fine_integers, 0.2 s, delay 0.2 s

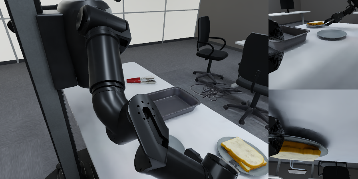R 400 -535 26, 85 21 -49, 48 11 87, 3. L 63 129 124, 52 -75 -42, -24 34 -91, 21. Camera -149 -746 624, 39 78 -49, 89 -45 0
39959,-53450,2573,14144,17902,10600,338,6298,12908,12425,-7143,22954,-14727,2098

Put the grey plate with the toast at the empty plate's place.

39876,-53651,1903,14393,18307,10089,1915,6299,12911,12416,-7169,22947,-14710,2240
